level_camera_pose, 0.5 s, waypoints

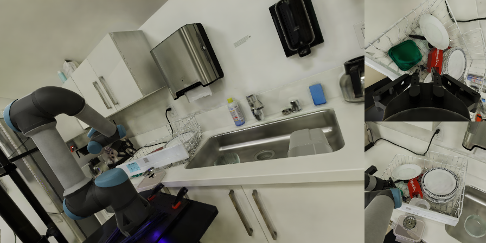R -508 259 1190, 39 86 34, 82 -49 29, 30. Camera 572, -9 18 98, 89 45 0
R373565547539586534582451529030

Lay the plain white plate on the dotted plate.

R374580577537579549526441576030
